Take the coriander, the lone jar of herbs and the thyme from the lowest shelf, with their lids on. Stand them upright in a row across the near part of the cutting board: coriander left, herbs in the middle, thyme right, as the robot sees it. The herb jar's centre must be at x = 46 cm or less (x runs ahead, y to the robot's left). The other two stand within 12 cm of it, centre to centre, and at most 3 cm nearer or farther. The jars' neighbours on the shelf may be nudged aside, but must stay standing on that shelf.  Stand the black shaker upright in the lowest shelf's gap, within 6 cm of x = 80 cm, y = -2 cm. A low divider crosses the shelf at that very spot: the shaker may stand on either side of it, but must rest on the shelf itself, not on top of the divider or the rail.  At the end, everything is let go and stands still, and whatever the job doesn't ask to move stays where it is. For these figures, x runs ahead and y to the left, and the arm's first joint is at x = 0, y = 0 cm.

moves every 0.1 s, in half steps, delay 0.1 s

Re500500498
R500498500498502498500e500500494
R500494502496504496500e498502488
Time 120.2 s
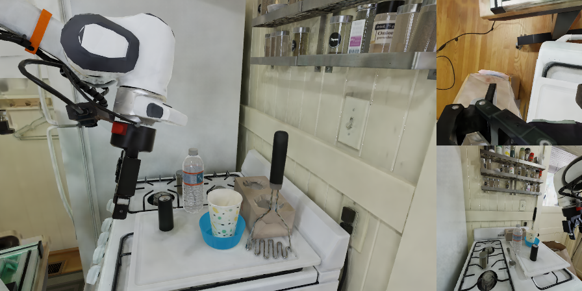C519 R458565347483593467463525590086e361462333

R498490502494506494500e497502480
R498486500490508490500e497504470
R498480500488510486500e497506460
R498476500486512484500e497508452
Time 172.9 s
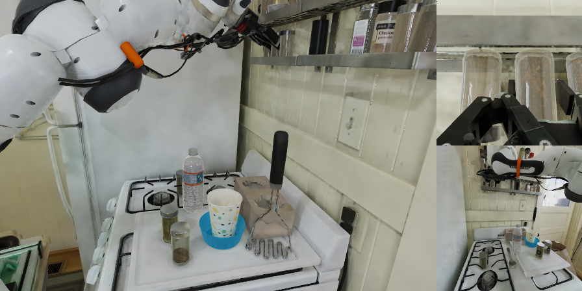C519 R553487479582552523472500596048e443495366

R496494500
R496494498
R496496498
R496496498
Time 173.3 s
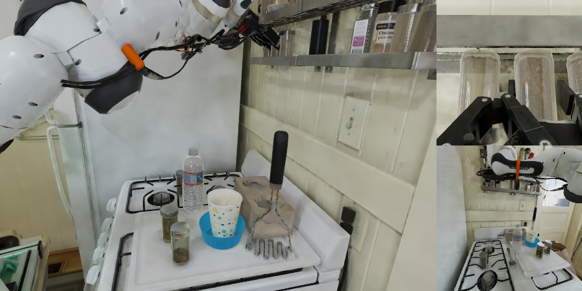C519 R553487479582552524472500596048e443495367

R496496498
R496498496
R498500496
R498500496
R500500496
R498500496498500498460
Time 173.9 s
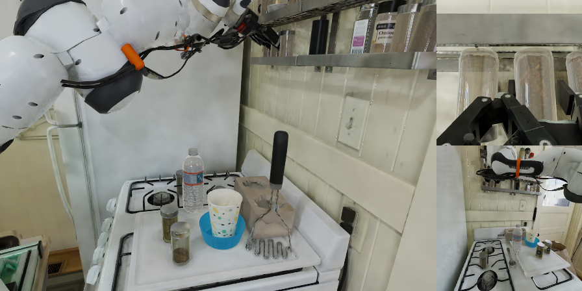C519 R552486480582552524472499596048e443495367

R500500496498500498460
R498500496498500500460
R498502496498500500460
R498502496500500500460
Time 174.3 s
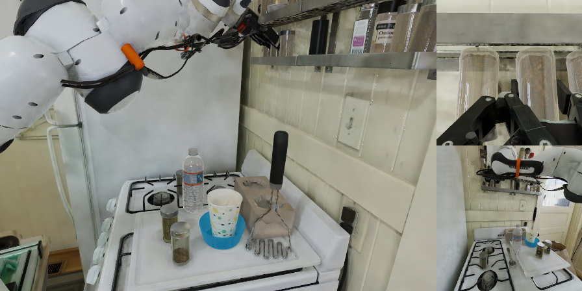C519 R552486479582552524472500596042e443495367

R498502496500500500460
hold
hold
hold
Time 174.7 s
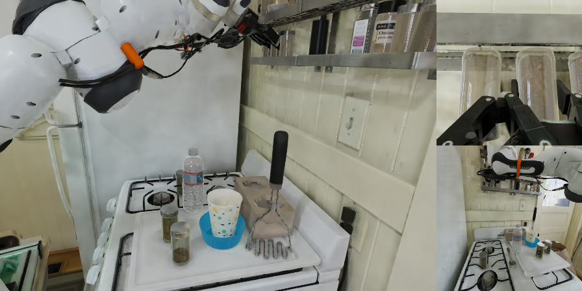C519 R552486479582552524472501596042e443495366

hold
R488492500502502496490
R478484501504502492490
R472480499507502478490
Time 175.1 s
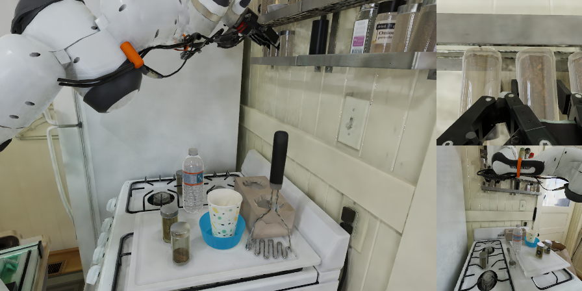C519 R552486479582551524471501596042e443494365

R472476495511502466490
R472480491515500452490
R470488487516500444490
R468492485518500439490
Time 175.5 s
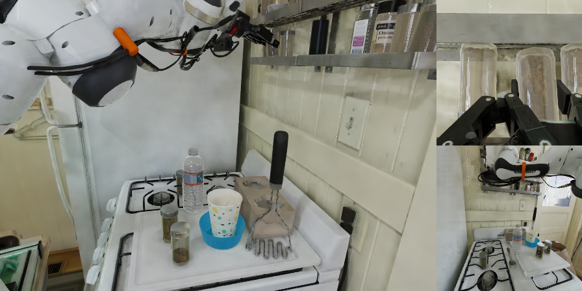C519 R548483479590536526472500596042e442491358

R464494485518500437490
R462490485518498437490
R460484487518498437490
R456466487515498450490
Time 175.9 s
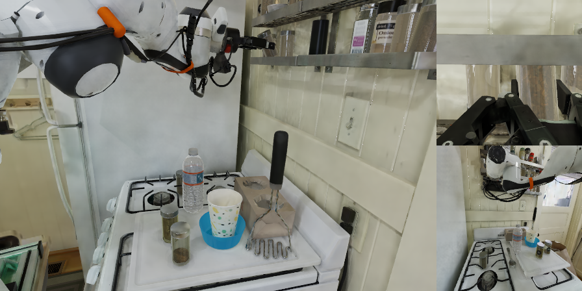C519 R545484477596505527473500596042e441486349

R454454485513500462490
R444436484507500476490
R437420482506500486490
R417432462500500506490
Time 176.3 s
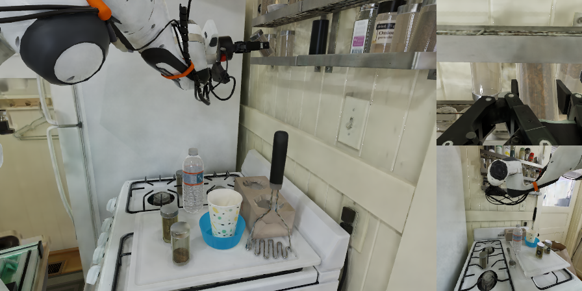C519 R539482476595488528472501596042e436482345

R404456443495502526490
R382492419487504544490
R367514406481506553490
R371550395485516546490
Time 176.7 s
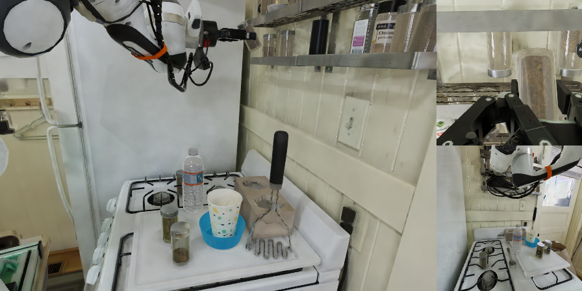C519 R526478466596504527473498596042e427474336

R381574389491526536490
R395596385497534528490
R401604383501538524490
R403600383507540522490
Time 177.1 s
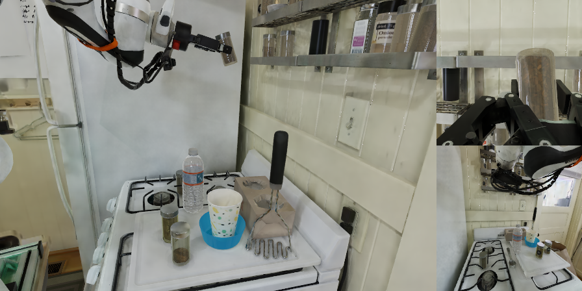C519 R508492450596525512488501599042e417469326

R403594383511542522490
R403590385511542520490
R405588387513542520490
R407590390513542520490
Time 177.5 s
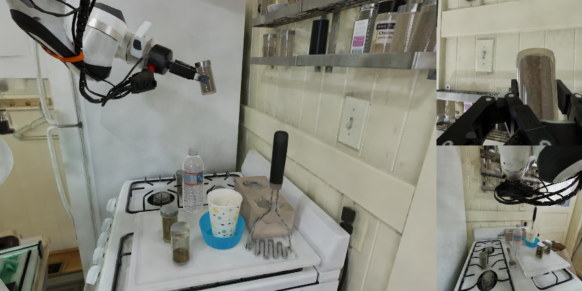C519 R493512431593535489511501599042e413468321

R409594394513540520490
R413602404512536518490
R418610412512534516490
R428624428510528514490
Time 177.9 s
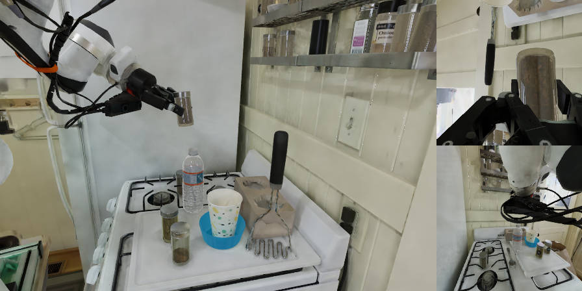C519 R480532413585544471532502595042e412468319

R434632440510524512490
R451646461510516510490
R462656483510510506490
R474662509508502504490
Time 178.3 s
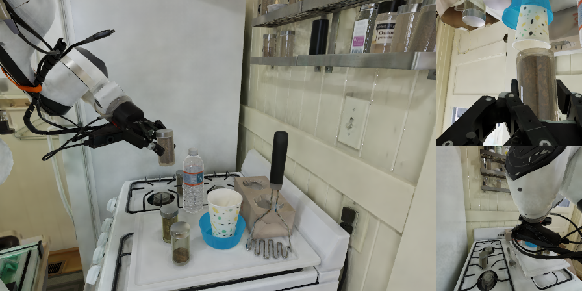C519 R470556401578550462543503590041e413468322

R483662522506498500490
R493640534506494496490
R505616542506492490490e381464697
R515574546504492486490
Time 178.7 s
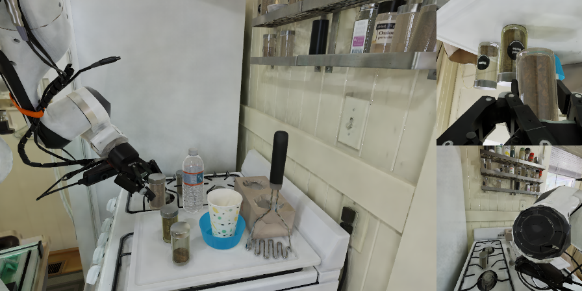C519 R464585397573556462543505590041e409465336

R521540547504492482490
R523506549503494478490
R531486547501492474490e300526645
R529490541499492478490e353534614
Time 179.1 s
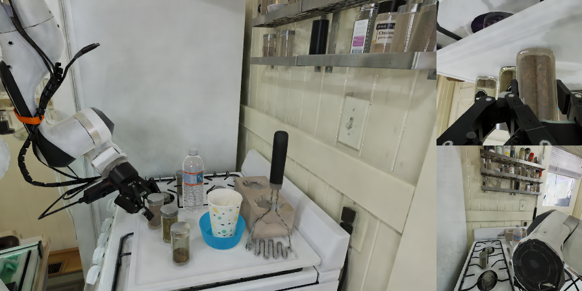C519 R464598398573557463543504590042e389462359

R519500540502494486490
R509502542504494494490
R503500546506496498490
R497500548508496502490
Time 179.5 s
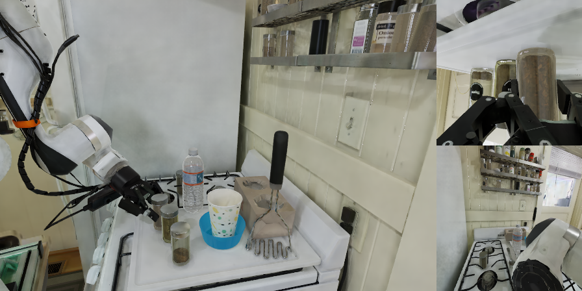C519 R467598397579549463541503591042e373466372

R495500548508496504490
R495500548508496504490
R495500548508496504490
R493500546508496504490
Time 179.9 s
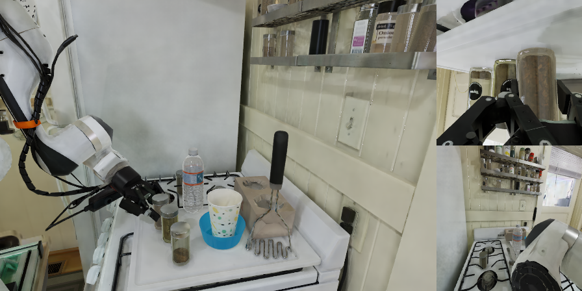C519 R467598398579549463541502591042e371467373

R493498534506496502490
R497498520
R498498506
hold
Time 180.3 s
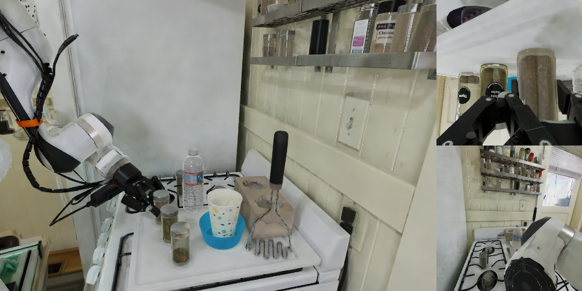C519 R466598404579552466540499592042e371467373

R502496496
R502496496
R502498496
R502498496
R502498496
R502498496
R502498496
R502498496
R502498496498500500517
R500498496498500500517
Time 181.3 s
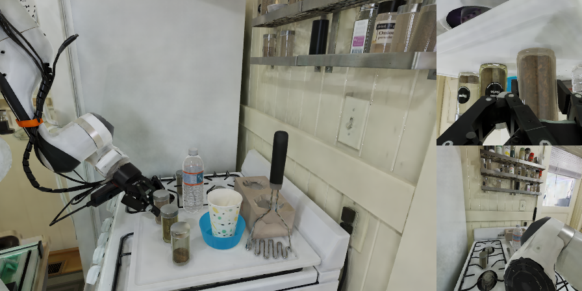C519 R466598404579551466540499592042e371467373

R500498498498500500517
R500500498500500500512
R492494502
R484486506
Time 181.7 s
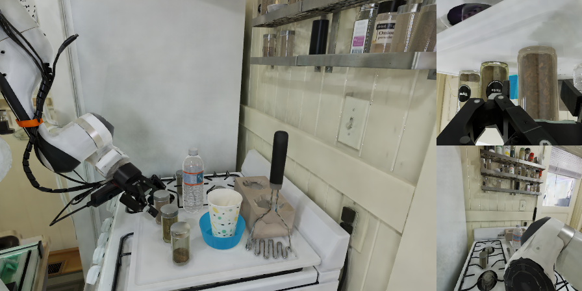C519 R467597403579551466540500592059e371467373

R468472513
R454464519
R450468519502500508516e568466416
R452480517502498512516e518480441
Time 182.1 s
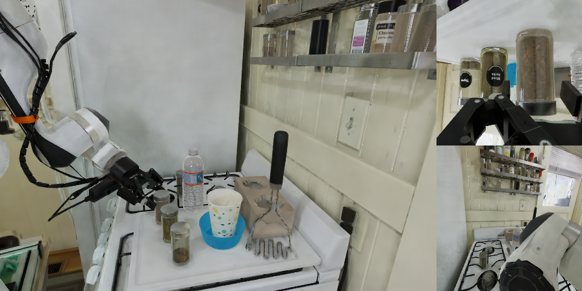C519 R464591405581547465540499591059e373465368

R450478517502498512514
R446460517500500506505
R455452521
R467448523502494494500e356524484
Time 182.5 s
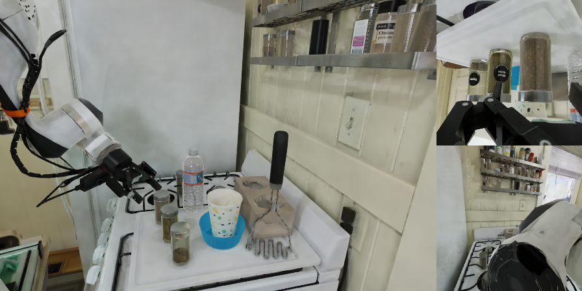C519 R457588407576553463542502591075e372463361

R484462514504494494500e384524489
R496474504504496494500
R504486498502496494500
R502496498
